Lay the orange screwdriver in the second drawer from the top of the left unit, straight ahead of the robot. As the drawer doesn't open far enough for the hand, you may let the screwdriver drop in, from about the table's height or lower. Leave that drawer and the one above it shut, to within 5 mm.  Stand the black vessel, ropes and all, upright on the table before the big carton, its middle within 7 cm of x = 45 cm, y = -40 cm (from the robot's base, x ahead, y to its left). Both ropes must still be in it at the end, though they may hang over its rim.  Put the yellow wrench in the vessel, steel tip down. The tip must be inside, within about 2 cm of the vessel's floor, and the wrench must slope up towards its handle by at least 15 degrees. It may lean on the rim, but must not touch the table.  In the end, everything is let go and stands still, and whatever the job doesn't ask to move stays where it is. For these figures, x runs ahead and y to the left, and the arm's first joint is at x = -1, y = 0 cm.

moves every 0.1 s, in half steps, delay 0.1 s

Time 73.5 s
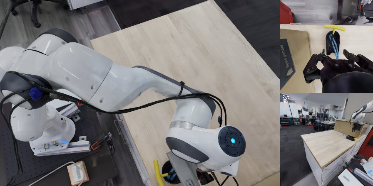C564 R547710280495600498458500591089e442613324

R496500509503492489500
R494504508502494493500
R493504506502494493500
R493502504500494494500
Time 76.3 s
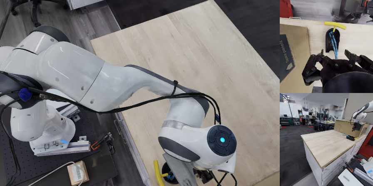C564 R546710281500600499454501589089e438611323

hold
hold
hold
hold
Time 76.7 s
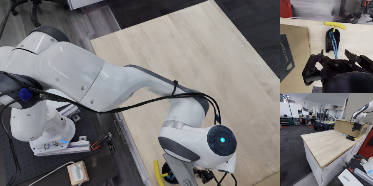C564 R546710281500600499454501589089e438611323

hold
hold
hold
hold
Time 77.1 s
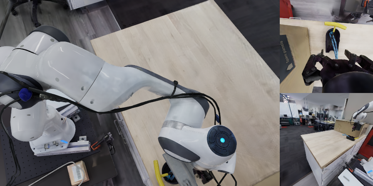C564 R546710281500600499455501589089e438611323

hold
hold
hold
hold
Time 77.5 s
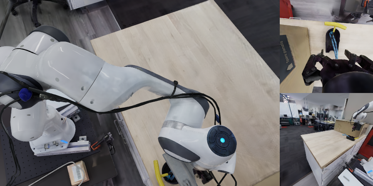C564 R546710281500600499455501589089e438611323

done
